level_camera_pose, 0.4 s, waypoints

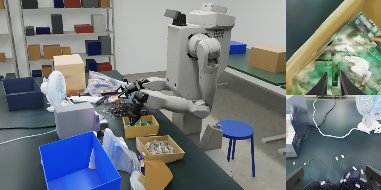R -189 733 2011, -90 31 -32, -34 -1 94, 89. L -70 833 1724, -26 96 13, 61 6 79, 18. Camera 892, 0 34 94, 100 0 0
R453683753410531468466499594089 L482708681474596513561506579018

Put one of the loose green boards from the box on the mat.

R453683752410531468466499594089 L482709681474596514561505579019
